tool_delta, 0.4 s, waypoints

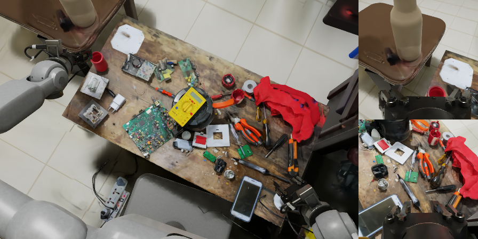R 335 1100 71, -18 85 49, 82 -15 55, 38. L -368 1086 530, 1 75 66, 100 -1 0, 87. Camera 1260, 0 97 24, 100 0 0

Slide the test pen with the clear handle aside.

R498495539515485473499 L495494490500500500501
